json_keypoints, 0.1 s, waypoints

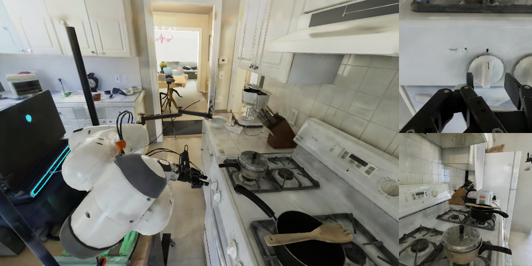R 369 146 -35, 90 12 -42, 14 -99 1, 43. Camera 306 -519 614, 2 88 -47, 100 -1 3
{"arm": {"points": [261.0, 131.8, 16.2, 364.5, 177.3, -35.0, 373.0, 114.8, -34.4]}}

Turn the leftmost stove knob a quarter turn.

{"arm": {"points": [267.9, 132.3, 17.7, 372.9, 176.0, -31.8, 379.9, 113.1, -32.2]}}
